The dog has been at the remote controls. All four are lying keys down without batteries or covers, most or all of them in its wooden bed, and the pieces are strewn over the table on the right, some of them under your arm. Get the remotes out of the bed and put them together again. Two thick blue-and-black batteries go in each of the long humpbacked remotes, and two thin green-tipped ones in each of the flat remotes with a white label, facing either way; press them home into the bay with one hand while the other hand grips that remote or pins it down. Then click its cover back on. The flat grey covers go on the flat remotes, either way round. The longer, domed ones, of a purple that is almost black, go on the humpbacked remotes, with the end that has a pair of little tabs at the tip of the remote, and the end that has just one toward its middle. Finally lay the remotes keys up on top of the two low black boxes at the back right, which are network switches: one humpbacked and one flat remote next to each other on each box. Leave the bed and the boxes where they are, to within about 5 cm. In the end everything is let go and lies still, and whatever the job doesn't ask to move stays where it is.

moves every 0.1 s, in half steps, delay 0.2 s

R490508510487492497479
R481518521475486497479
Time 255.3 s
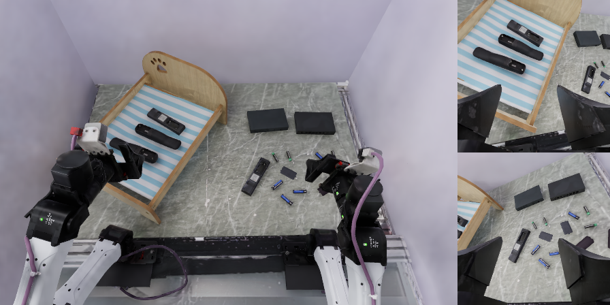C560 R572672338501528596594533489087 L436667342519538590597477490087

R471528531465480495485
R461526531462474492500
R457518527467472491500
R459514523471472490500
R462514523471472490500
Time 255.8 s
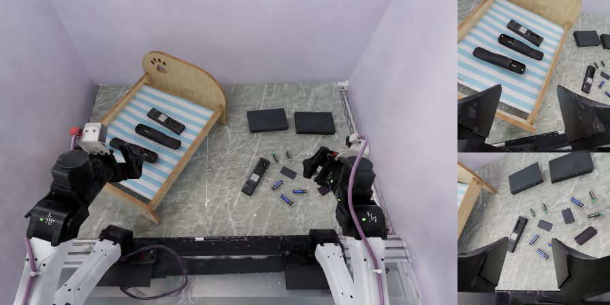C560 R569680343495548587595529490067 L436667342519538590597477490087

R459518523471472490500
R456520522470470488500
R454522522470470488500
R454522522472470487500
R454522522472470487500
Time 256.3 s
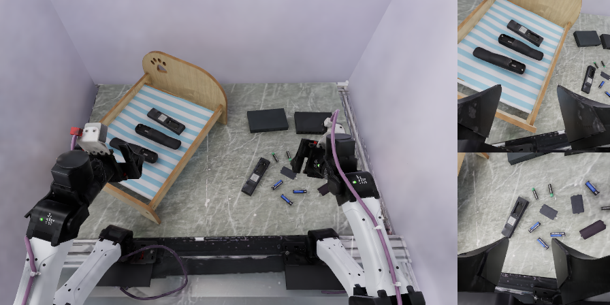C560 R562689349486570571598521498067 L436667342519538590597477490087

R467508514491446466500
R481488505510422448500
R493474501526400433500
R500468503534388424500
R506470508537384419500
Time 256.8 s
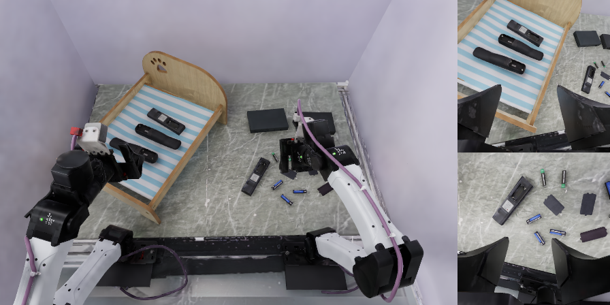C560 R555697351482583553597506525067 L436667342519538590597477490087

R509470508538382416500
R511474507538382416500
R509482505535382413500
R510490502534382411500
R507492502533382410500
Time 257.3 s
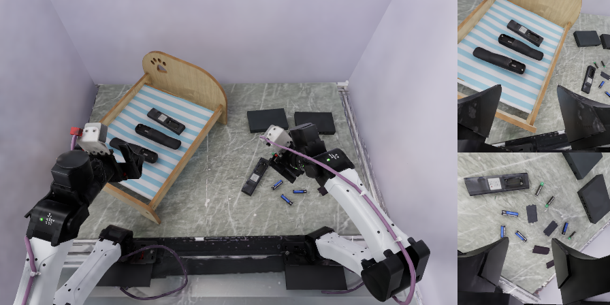C560 R554694351480581556559464573067 L436667342519538590597477490087

R505492503534380411500
R504490505534380411500
R488508510514402432500
R468524518494424451500
R454542522477444465500
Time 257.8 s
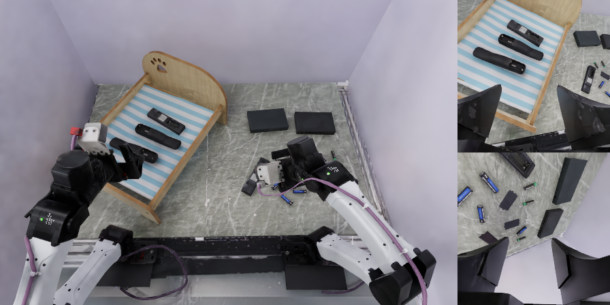C560 R556695351481580557470440574067 L436667342519538590597477490087

R445552521467456472500
R439540516468460482500
R438530512470464485500
R438530509470464488500
R438540506467466485500
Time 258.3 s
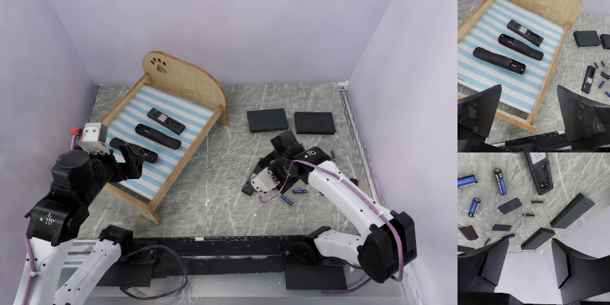C560 R549707355487592537436463567067 L436667342519538590597477490087

R440548502465466482500
R440548499465466482500
R442546498466468484500
R451542493469472484500
R458534490473478486500
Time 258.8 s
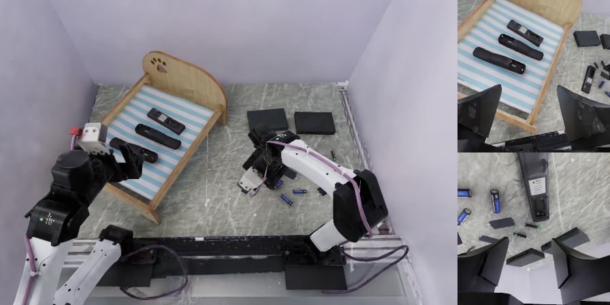C560 R539718359493598516421485559067 L436667342519538590597477490087

R473518486480484491500
R483512485486488496500
R493510485492492499500
R494512487493494501500
R494518487493496501500
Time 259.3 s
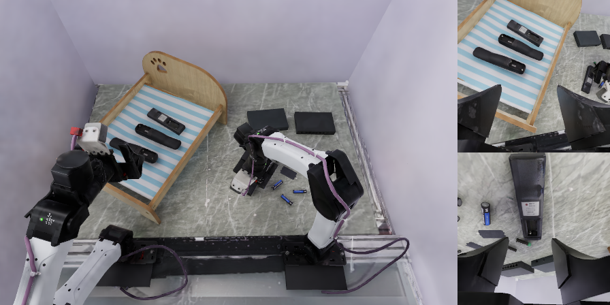C560 R533725360499600505415497552067 L436667342519538590597477490087

R496524485492496499500
R498528481492496499500
R498528481492496499500
R498526481492496499500
R497520484493496501500
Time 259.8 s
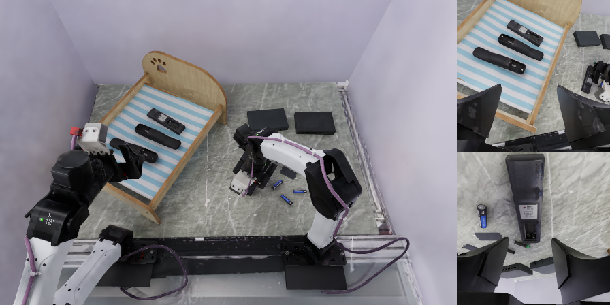C560 R533728360499600505414497552067 L436667342519538590597477490087

R497514484493496501500
R498510481492496499500
R496506483492496499500
R499506483492498499500
R499506483492498499500
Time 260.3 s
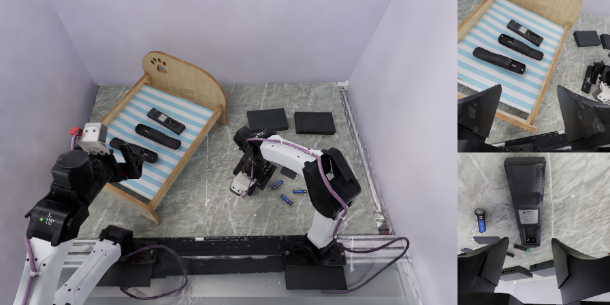C560 R533730360499600506414496551067 L436667342519538590597477490087

R499504483492498499500
R500502484493498498500
R502502486496498498500
R504500492
R503500495
R505500496
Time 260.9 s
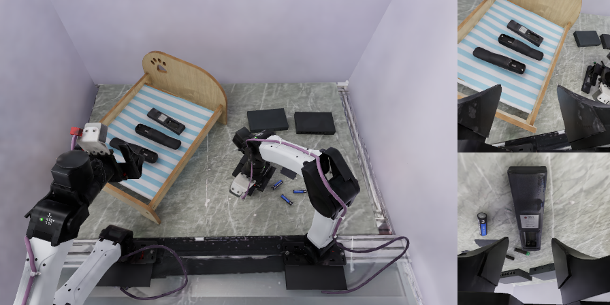C560 R532731359499600503414497551067 L436667342519538590597477490087

R503500497
hold
hold
hold
R500496503
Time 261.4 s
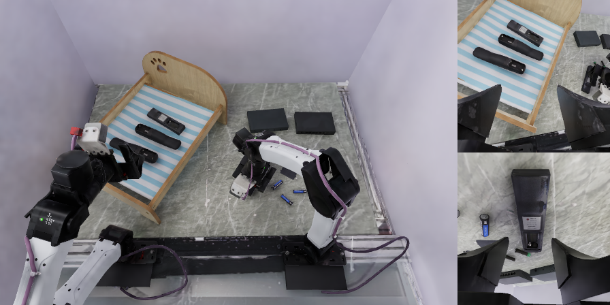C560 R532731358499600502414499550067 L436667342519538590597477490087

R500496503
R500496503
R500496503
R497506505
R493518508
R493530508
R493542508
R493546508
R492544509
R492532512
R490524513
R490516510
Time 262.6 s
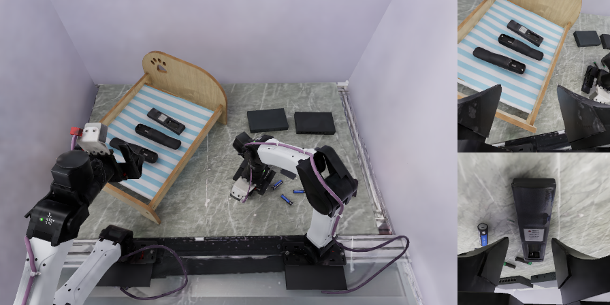C560 R533736357500600501414500550067 L436667342519538590597477490087

R492514509
R493514508
R495514507
R495512507500500500460
R497510505500500500460
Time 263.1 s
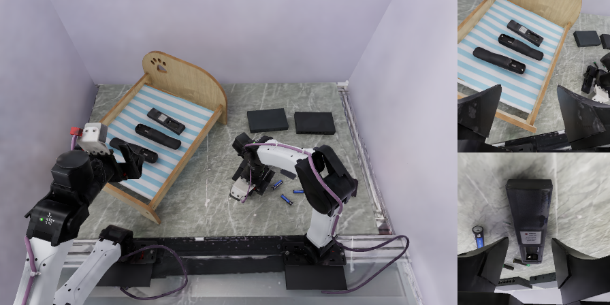C560 R532737358499600502414498550067 L436667342519538590597477490087

R497506503500500500460
R497502503501500502460
R497502503500500500460
R498502501500500500460
R498472501
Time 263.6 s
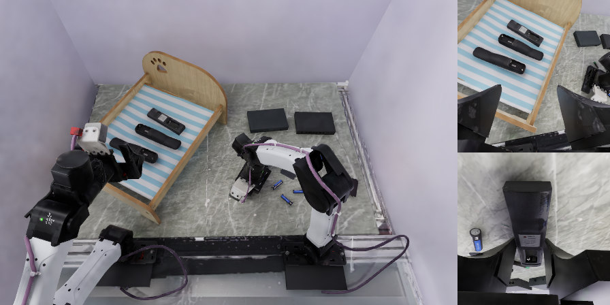C560 R532739358499600502414499550041 L436667342519538590597477490087

R500442500
R498414501
R498416501
R492406483504510502490
R489402460504520502490
R490414459504520502490
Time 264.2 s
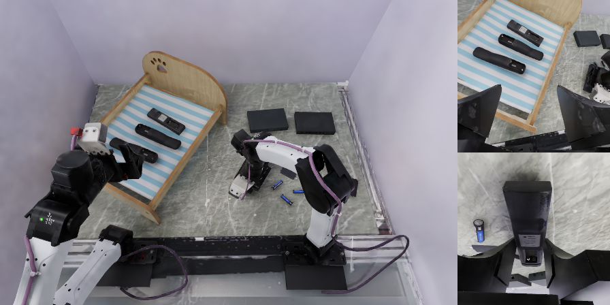C560 R531734358500600501414500550041 L436667342519538590597477490087

R491424453504530502490
R496436447504540502490
R499448457503572503490
R501454473503602503490
R509460492503628503490
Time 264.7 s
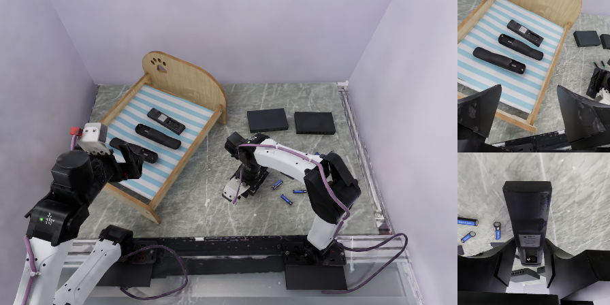C560 R528726350501600501420500560041 L436667342519538590597477490087

R504464502504640505490
R506474501503644503490
R510480497498648501490
R509476498498648501490
R506474501501650502490
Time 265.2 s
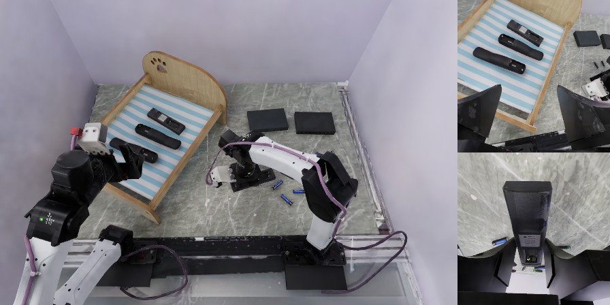C560 R527724348501600501475499597041 L436667342519538590597477490087

R504474499501648502490
R503476497501648502490
R498482478501622502490
R492488458503596503490
R489512442503572503490
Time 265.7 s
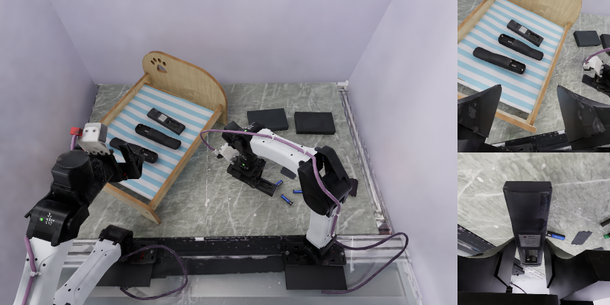C560 R528724347502600500548499588041 L436667342519538590597477490087

R490532433504558502490
R489518458507542505490
R486522488512530508490
R486526511514520512490
R490530513513512510490
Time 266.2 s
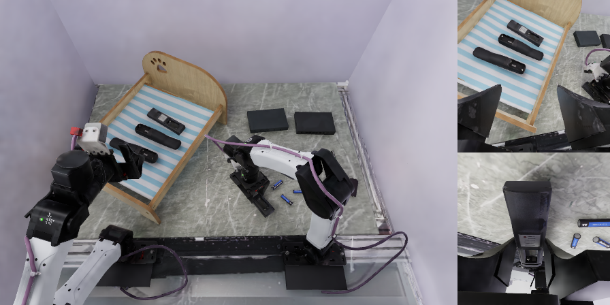C560 R528731336506600494581498558041 L436667342519538590597477490087

R492526512509508508490
R491518515509506508490 L520494515487504493486
R493514513507506505490 L538490531473508486486
R496512508505506503490 L559496545461508480489
R498508507504506502490 L573506549454510475500
